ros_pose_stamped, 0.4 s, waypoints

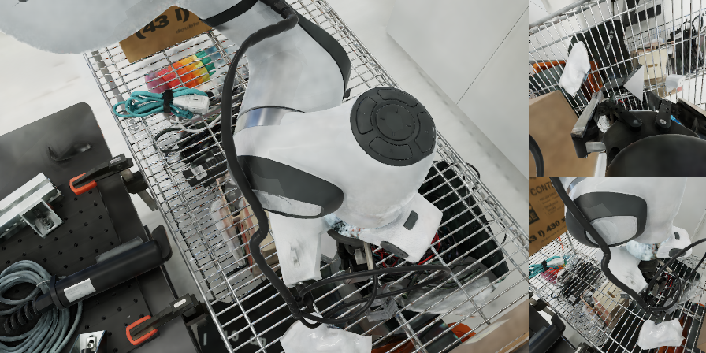R 601 -140 84, 2 0 -100, 24 97 1, 80. Camera 425 -248 703, 18 37 -91, 90 -44 0
pose: {position: {x: 0.6014, y: -0.1403, z: 0.0838}, orientation: {x: 0.121, y: 0.993, z: 0.002, w: 0.010}}
gripper: {position: 0.0801}

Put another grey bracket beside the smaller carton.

pose: {position: {x: 0.5987, y: -0.1278, z: 0.0894}, orientation: {x: 0.094, y: 0.996, z: 0.001, w: -0.002}}
gripper: {position: 0.0799}
